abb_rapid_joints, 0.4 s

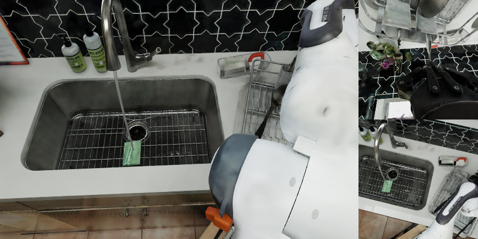R joints -47 20 -34 -95 60 140 -65, 745 247 470, 49 53 -69, -68 73 7, 6. Camera 2 143 993, 40 36 -84, 67 -75 0
MoveAbsJ [-47.1,20.1,-33.6,-95.4,59.9,140.4,-65.3], vmax, fine, tool0;
g_MoveTo 5.9;

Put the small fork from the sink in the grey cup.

MoveAbsJ [-47.4,21.1,-32.2,-98.4,63.3,144.1,-69.7], vmax, fine, tool0;
g_MoveTo 0.4;
